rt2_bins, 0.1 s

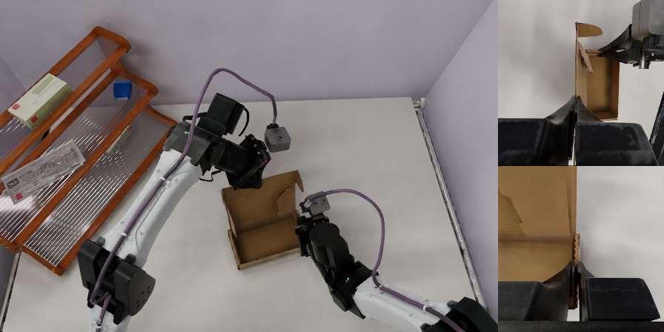R 339 -139 46, 83 23 -51, 27 -96 2, 8. L 402 -32 176, 2 -71 -71, -95 -24 21, 2. Camera 58 13 918, 46 -3 -89, -4 -100 1

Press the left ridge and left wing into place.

0 128 128 128 128 128 128 255 128 128 128 128 128 128 255
